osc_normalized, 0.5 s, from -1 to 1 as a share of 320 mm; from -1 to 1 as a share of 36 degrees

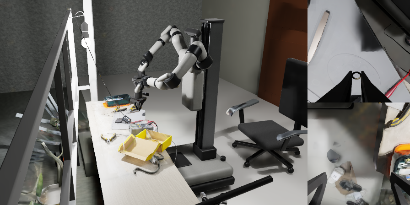R 242 -350 139, -1 2 -100, 100 -1 -1, 89. L 347 -119 51, 1 -2 -100, -60 80 -2, 12. Camera 939 1749 816, -33 -88 -34, -93 36 0

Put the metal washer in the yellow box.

[0.000, 0.000, 0.000, 0.000, 0.000, 0.000, -0.97, 0.001, 0.001, 0.001, 0.000, 0.000, 0.000, 0.86]
